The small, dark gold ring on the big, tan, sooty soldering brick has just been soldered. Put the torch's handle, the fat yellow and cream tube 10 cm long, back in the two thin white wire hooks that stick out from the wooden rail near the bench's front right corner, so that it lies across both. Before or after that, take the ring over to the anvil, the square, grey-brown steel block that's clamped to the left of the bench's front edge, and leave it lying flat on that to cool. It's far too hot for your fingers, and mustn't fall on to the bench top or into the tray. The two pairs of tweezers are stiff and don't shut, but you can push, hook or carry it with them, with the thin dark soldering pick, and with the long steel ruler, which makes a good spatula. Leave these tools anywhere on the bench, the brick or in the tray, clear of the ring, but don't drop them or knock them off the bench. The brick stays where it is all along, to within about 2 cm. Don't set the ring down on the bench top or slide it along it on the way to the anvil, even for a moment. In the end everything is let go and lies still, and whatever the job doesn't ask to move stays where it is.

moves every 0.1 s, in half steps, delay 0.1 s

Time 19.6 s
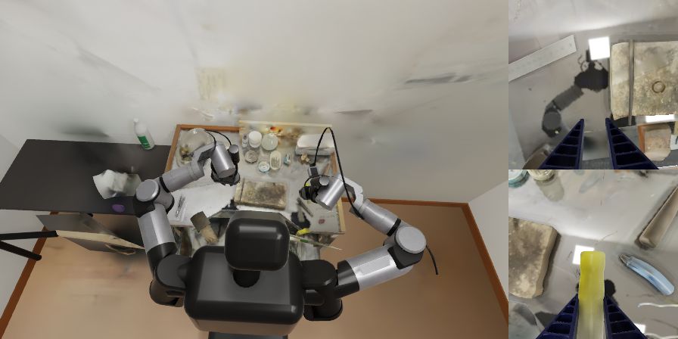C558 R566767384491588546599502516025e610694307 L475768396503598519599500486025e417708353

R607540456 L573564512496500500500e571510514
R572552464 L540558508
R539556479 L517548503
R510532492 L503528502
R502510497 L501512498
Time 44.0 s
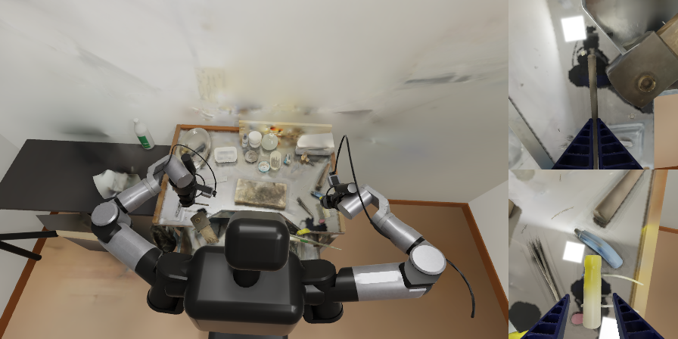C558 R581768378492588546598500518045e612684292 L436779382513599498485500401006e386709333

L568556566
L542552538
L517540515
L502526504
L501516498
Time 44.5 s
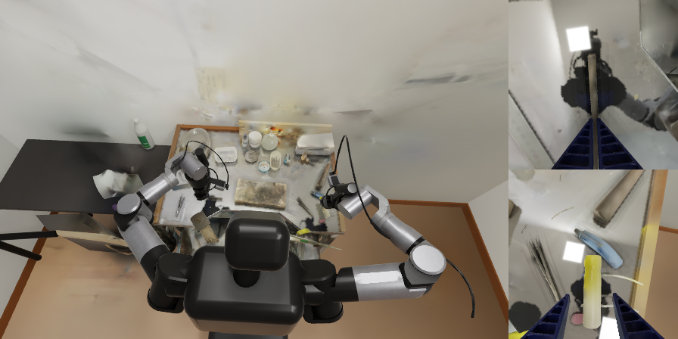C558 R581768378492588546598500518045e612684292 L445790390515599498486500401006e396716342

L500508500
L501506498
L501504498
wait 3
L503500499501500498519
L503500499501500498519
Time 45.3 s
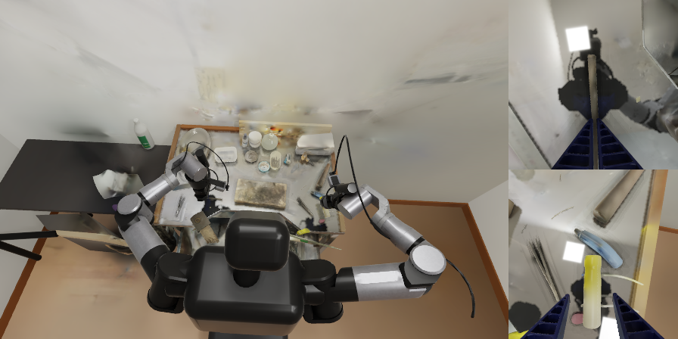C558 R581768378492588546598500518045e612684292 L445791390515599498486500401011e396717342

L500490500500500500513
L497480501
L499450502
L499428502
L501432506
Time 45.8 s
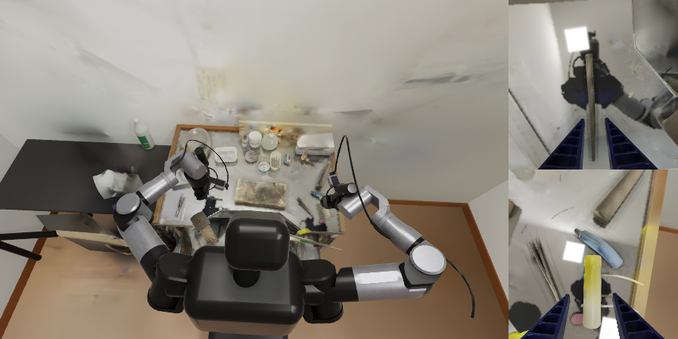C558 R581768378492588546598500518045e612684292 L445785390515599497485499401024e396715342

L501446503
L500470500
L499488502
hold
hold
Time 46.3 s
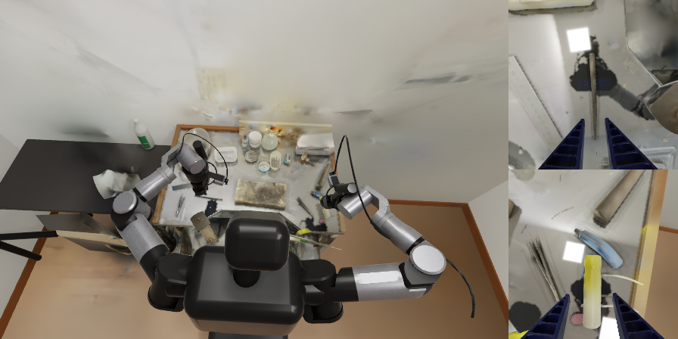C558 R581768378492588546598500518045e612684292 L445776390515599498485500401024e396710342

hold
hold
hold
hold
hold
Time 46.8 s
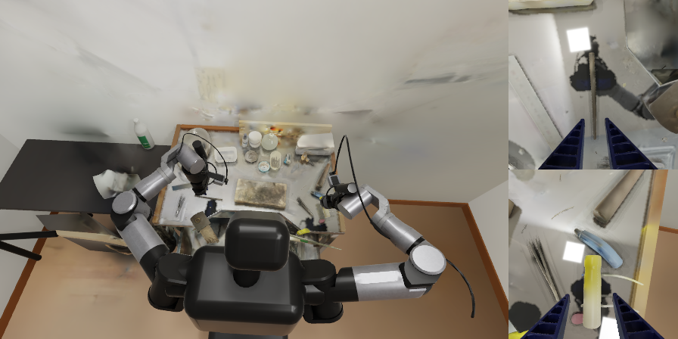C558 R581768378492588546598500518045e612684292 L445776390515599498486500401024e395710342

hold
hold
hold
hold
hold
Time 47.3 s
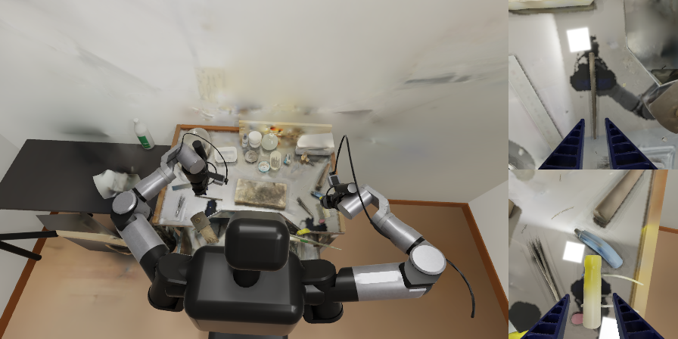C558 R581768378492588546598500518045e612684292 L445776390515599498486500401024e395710342

done
